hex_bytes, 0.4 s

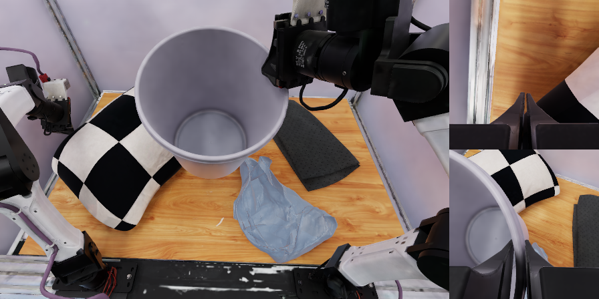R 81 245 385, -41 33 85, 91 5 42, 11. L -495 583 540, -7 83 55, 99 2 11, 0. Camera 712, 0 78 62, 100 -1 0

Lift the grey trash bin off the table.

88A9BCA1A6678C07FCFFF6828FE6F58068147C9FFF
